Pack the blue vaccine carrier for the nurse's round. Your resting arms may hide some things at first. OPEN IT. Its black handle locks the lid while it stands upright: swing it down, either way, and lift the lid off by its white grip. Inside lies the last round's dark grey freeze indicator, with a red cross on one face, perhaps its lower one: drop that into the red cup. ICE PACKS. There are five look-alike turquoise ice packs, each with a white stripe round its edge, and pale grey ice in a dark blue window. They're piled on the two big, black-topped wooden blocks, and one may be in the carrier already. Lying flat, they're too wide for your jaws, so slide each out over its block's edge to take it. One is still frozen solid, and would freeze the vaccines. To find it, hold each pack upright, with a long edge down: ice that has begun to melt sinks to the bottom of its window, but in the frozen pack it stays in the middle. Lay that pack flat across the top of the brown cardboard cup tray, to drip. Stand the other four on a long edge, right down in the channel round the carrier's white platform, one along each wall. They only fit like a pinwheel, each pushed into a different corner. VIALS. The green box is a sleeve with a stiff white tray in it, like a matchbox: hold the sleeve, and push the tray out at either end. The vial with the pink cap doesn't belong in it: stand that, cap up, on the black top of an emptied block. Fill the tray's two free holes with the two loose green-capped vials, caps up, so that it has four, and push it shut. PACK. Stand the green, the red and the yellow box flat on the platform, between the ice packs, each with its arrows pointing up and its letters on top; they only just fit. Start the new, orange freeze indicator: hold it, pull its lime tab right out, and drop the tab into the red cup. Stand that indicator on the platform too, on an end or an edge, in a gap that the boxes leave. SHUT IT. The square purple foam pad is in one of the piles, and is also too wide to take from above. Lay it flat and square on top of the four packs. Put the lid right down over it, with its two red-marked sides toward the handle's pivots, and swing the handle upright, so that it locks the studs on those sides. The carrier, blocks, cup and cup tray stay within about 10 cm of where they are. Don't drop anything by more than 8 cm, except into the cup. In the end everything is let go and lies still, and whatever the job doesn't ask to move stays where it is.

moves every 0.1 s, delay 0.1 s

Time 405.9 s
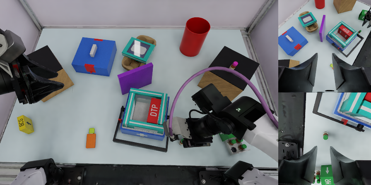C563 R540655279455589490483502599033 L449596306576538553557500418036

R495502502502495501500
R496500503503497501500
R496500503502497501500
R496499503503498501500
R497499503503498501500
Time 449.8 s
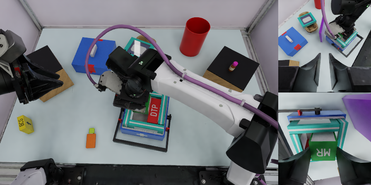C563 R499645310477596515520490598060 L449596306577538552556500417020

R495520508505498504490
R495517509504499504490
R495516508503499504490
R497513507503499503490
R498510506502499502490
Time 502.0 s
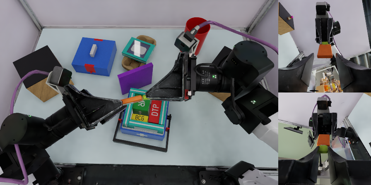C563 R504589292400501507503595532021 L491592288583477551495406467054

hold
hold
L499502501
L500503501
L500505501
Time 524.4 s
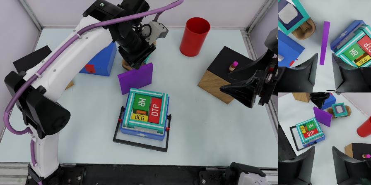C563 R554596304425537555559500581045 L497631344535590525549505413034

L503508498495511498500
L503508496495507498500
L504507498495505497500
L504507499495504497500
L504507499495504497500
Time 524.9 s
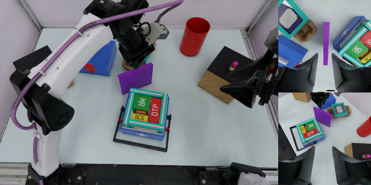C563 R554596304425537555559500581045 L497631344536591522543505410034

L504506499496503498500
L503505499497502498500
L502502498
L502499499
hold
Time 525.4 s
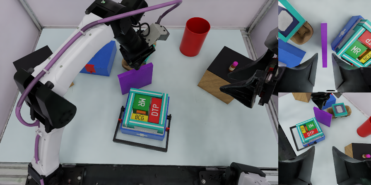C563 R554596304425537555559500581045 L498633343539591517540500409034

hold
hold
L501506505503499499500
L503512509505499498500
L503521508504499498500
L502518507506499497500
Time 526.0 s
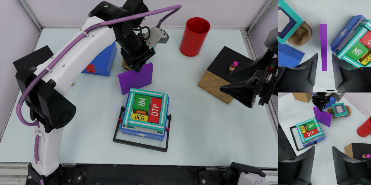C563 R554596304425537555559500581045 L498639343538591515540498409034

L501510505506499497500
L499504502505499498500
L501494504505499498500
L500490503505499498500
L500488503505499498500
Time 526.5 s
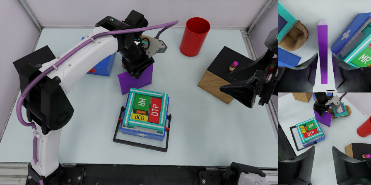C563 R554596304425537555559500581045 L498649343537592513540497409034

L499488502504499498500
L499488501504499498500
L498487501504499498500
L499488500504499499500
L499490501503499499500
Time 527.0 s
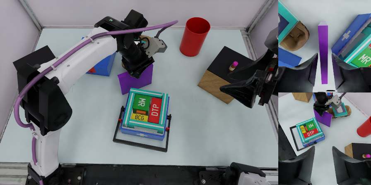C563 R554596304425537555559500581045 L498647343538591515540498409034

L499496502
L499502501
L499505500
L499505500
L499505500
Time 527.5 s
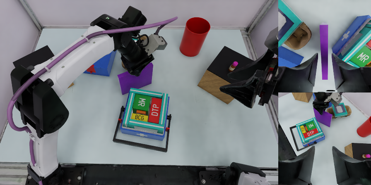C563 R554596304425537555559500581045 L498644344539590518541500409034

L500504500
L500504500
L500504499
L500504499
L500504499
L500504499499500501466
L500504499499500501466
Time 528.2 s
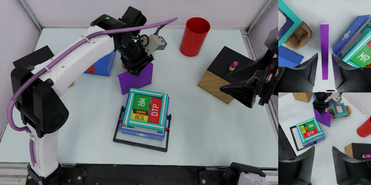C563 R554596304425537555559500581045 L498644344539590518541501409029

L500503499499500501478
L500503499499500500485
L500503499499500500485
L501503499499501500485
L500503499
L501503499
L500503499
L501503499
L501503499
L500503499
L500503499
L500503499
L501503499
L500503499
L500503499
L501502499
L500503499
L499491496498500501490
L497480493497499501490
L497462491496498499490
L498445490497496497490
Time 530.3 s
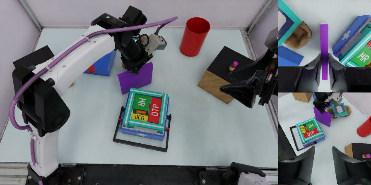C563 R554596304425537555559500581045 L498644344538591516541499409016

L504420494497487485490
L511401501497477475490
L518391511493468460490
L523391519489462449490
L517412509481465445490
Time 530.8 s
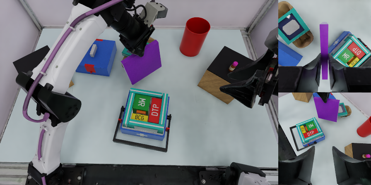C563 R554596304425537555559500581045 L503618349556579524555486418016

L511439498482475457490
L510443492483479452490
L495466465476483450490
L482474445472482441490
L467500426474483441490
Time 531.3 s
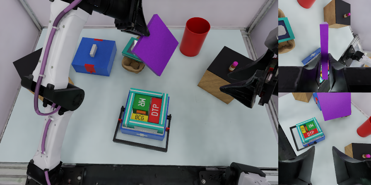C563 R554596304425537555559500581045 L505603352578559523561440449016

L460527408477481440490
L463556396483480443490
L459584382483479443490
L454607377482477444490
L447631373479475446490
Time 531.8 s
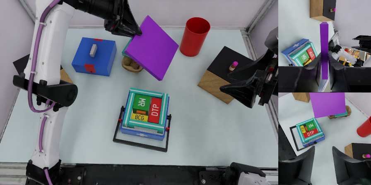C563 R554596304425537555559500581045 L501598346586551509551420469016

L444643376478471449490
L441647376479467452490
L439633376485463454490
L438618374490461454490
L437615375491460454490
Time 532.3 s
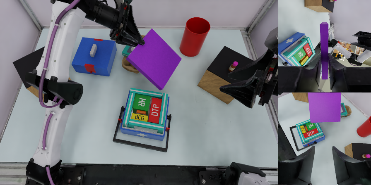C563 R554596304425537555559500581045 L503607344587549494547414479016

L437615376490459455490
L437616377489459455490
L438616377488458455490
L438616377487458455490
L438617377487458455490
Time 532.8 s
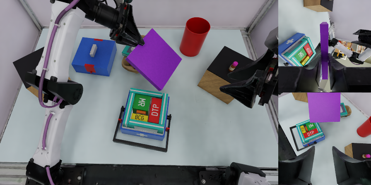C563 R554596304425537555559500581045 L502606343588548494545414475016

L438620378486458455490
L439624380485458456490
L439627381484459456490
L439628381484459456490
L439628381484459456490
L500500500500500500490
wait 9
L500499502
L501499504500499499490
L501498506
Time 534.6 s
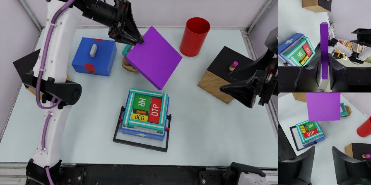C563 R554596304425537555559500581045 L502603343588547495544415473016

L502499509499497499490
L503500512498496499490
L503499514497495498490
L502500516497495498490
L502501517496494498490
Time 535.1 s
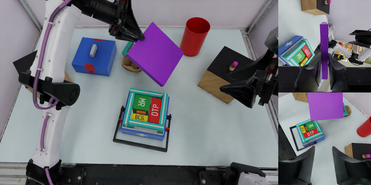C563 R554596304425537555559500581045 L503601344589545498543414472016

L501502517495494497490
L500502517496493497490
L498504518496493496490
L499514520493492496490
L498521521492492496490
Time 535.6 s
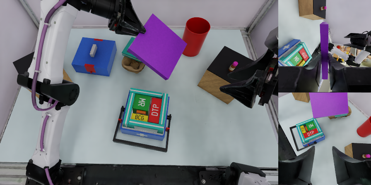C563 R554596304425537555559500581045 L503596346591542503541413473016

L498521518493491495490
L497519514495490493490
L496520509496490491490
L494523505496488490490
L491526500496487488490
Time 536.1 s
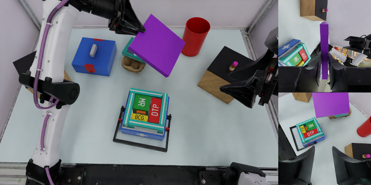C563 R554596304425537555559500581045 L503599349591542504542411479016

L488527492497486487490
L485525481498485485490
L483525470498484483490
L480529461498483481490
L476536453497481480490
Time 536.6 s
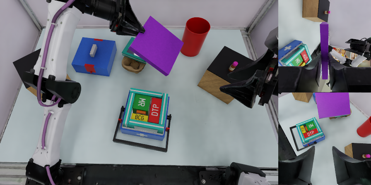C563 R554596304425537555559500581045 L503602352591542503542411483016

L472542444497480478490
L468548435496478477490
L464555425496477475490
L464555425496477475490
L464555425496477475490
L464555425495477475490
L464555425495477475490
L464555425495477475490
L464555425495477475490
L464555425495477475490
L464555425495477475490
L464555425495477475490
L464555425495477475490
L464555425495477475490
L464555425495477475490
L464555425495477475490
L464555425495477475490
L464555426495477475490
L464555426495477475490
L464555426495477475490
L464555426495477475490
L464555426496477475490
L464555426496477475490
L464555426496477475490
L464556427496477475490
L464557427495477475490
L464558427495477475490
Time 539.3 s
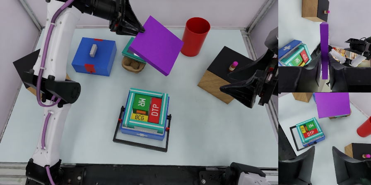C563 R554596304425537555559500581045 L503602352591542503542411483016

L464558427495477475490
L464558427495477475490
L464558427495477475490
L464558427495477475490
L464558427495477475490
L464558427495477475490
L464558427495477475490
L464558427495477475490
L464558427495477475490
L464558427495477475490
L464558427495477475490
L464558427495477475490
L464558427495477475490
L464558427495477475490
L464558427495477475490
L460564417495476473490
L457570408494475472490
L453575398494474470490
L450581388493474469490
L447586379493473468490
L445590371492473467490
L442594364492472466490
L440598357492472465490
L438600352491472464490
L437602349491471464490
L437604346491471463490
L436604345491471463490
L436604345491471463490
L436604345491471463490
L436604345491471463490
L436604345491471463490
L436604345491471463490
L436604345491471463490
L436604345491471463490
L436604345491471463490
L436604345491471463490
L436604345491471463490
L436604345491471463490
L436604345491471463490
L436604345491471463490
L436604345491471463490
L498500494496500502490
L496501488491500503490
L493503481485500505490
L491509477480500507490
L491519475474500509490
L492532476469500510490
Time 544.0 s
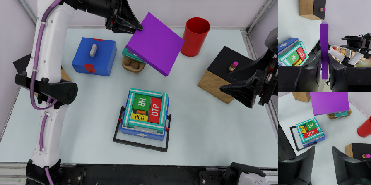C563 R554596304425537555559500581045 L501594346591541504541411481016

L493543478465500512490
L494549481463500512490
L495549483464500512490
L495545485467500511490
L496538487474500508490
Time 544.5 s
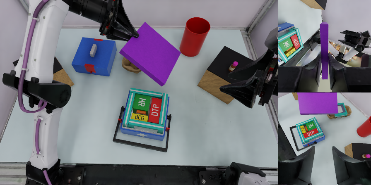C563 R554596304425537555559500581045 L498594338588547495547412498016

L497538491477500508490
L497544491474500509490
L497545491474500509490
L496545489473500509490
L497543490474500509490
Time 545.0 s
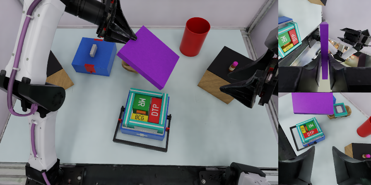C563 R554596304425537555559500581045 L497594335587548493548412502016

L497540491476500508490
L498541494477500508490
L498541495478500507490
L499541495478500507490
L499541495478500507490
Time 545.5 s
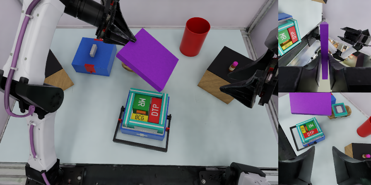C563 R554596304425537555559500581045 L496594333587549492549413505016

L499539497479500507490
L499537498481500506490
L499534498483500506490
L500533499484500505490
L500527499487500504490
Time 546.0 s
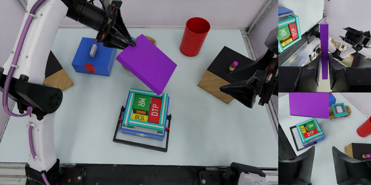C563 R554596304425537555559500581045 L496598332586550488551415511016

L500522499489500504490
L500516499492500503490
L500511500495500502490
L500511500495500502490
L500508501497500501490
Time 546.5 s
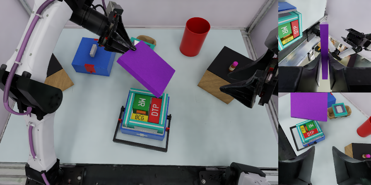C563 R554596304425537555559500581045 L496602332584551484554417518016

L500505501
L500503501
hold
hold
hold
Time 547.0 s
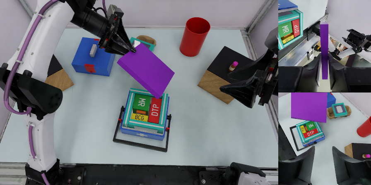C563 R554596304425537555559500581045 L496604332584552483554418520016

L502502507510496493490
L503505513519493487490
L497513500528488478490
L492506493538483470490
L485512482541480466490
L479526469539478464490
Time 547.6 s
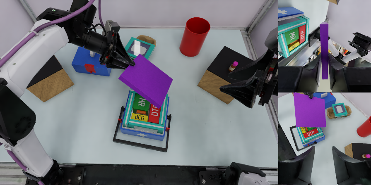C563 R554596304425537555559500581045 L495615328588547494547413516016

L477540462533479466490
L475549454530480467490
L476547453524483472490
L478542453519486476490
L481526461518489480490
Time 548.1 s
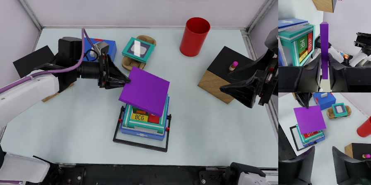C563 R554596304425537555559500581045 L490633319594529516528404509016

L485509471516491483490
L491491487516494487490
L497477504516496490490
L499475512513497493490
L499480510510497495490
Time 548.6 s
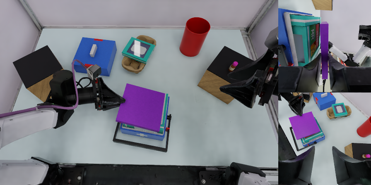C563 R554596304425537555559500581045 L487639310596517523517401502016

L498485508506498497490
L498488507505498498490
L498490506504498498490
L499491505504499498490
L500493503503499499490
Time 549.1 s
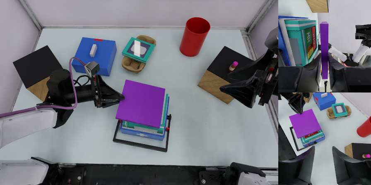C563 R554596304425537555559500581045 L486636311596514525514401499016

L500496502
L500497501
hold
L500500502
L500501502
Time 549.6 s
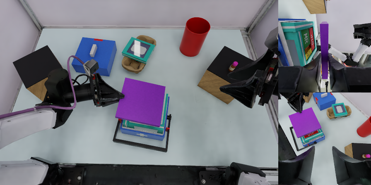C563 R554596304425537555559500581045 L486635312596512526513401496016

L500501502
L500502501
L500503501
L500503501
L500502501
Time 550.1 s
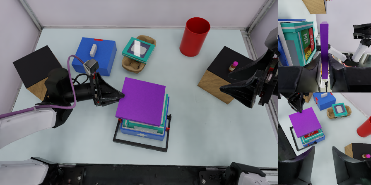C563 R554596304425537555559500581045 L486634312596512526513401497016

hold
hold
L500507501502500500490
L499513501504501500490
L499519501503501500490
L499525499
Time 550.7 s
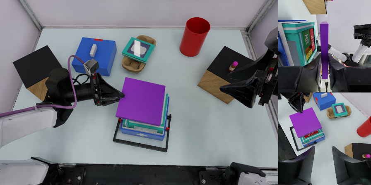C563 R554596304425537555559500581045 L486636313596512526514401497016

L499523496
L499521494501501500490
L499516494
L499514494501501500490
L499511494
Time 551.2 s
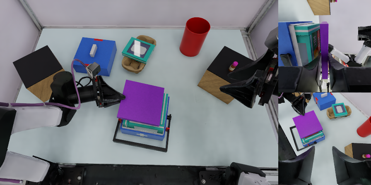C563 R554596304425537555559500581045 L486642314596513526514401497016

L499509494
L499508493
L499508493
L499508493
L499508493
